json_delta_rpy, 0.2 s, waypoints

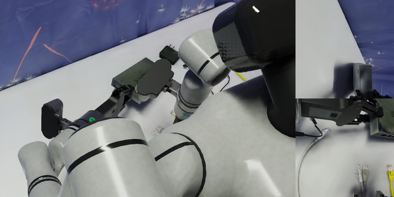R 202 19 65, 9 6 -99, 47 -88 -1, 41. L 354 84 74, 48 -77 -42, 20 -37 91, 26. Camera -116 247 896, 46 -21 -86, -42 -91 0

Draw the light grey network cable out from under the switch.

{"right": {"position": {"x": 0.8, "y": -2.6, "z": -0.7}, "rotation": {"roll": -0.7, "pitch": -0.2, "yaw": 0.4}, "grip": 0.63}, "left": {"position": {"x": -0.4, "y": 1.0, "z": -1.6}, "rotation": {"roll": 0.2, "pitch": 0.0, "yaw": 0.4}, "grip": 0.57}}
